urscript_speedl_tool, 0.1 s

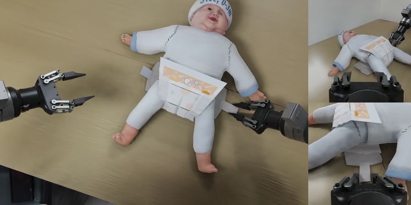R 227 1080 205, -62 72 33, 47 0 88, 26. L -167 919 233, 80 50 33, 38 0 -93, 59. Camera 1090, 0 98 20, 100 0 0

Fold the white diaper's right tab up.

speedl(in_tool([0.000, 0.000, 0.000, 0.00, 0.00, 0.00]), a=5) # right
rq_move(220) # right
speedl(in_tool([0.000, 0.000, 0.000, 0.00, 0.00, 0.00]), a=5) # left
rq_move(107) # left
